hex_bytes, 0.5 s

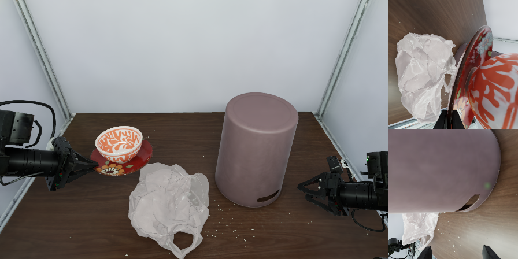R 298 546 403, -70 53 48, 60 80 -1, 54. L -252 446 410, 68 57 46, 44 -82 37, 4. Camera 661, 0 63 78, 100 1 0

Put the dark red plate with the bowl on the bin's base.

8008008008008008006715D9BD78B17F67A283EFFF
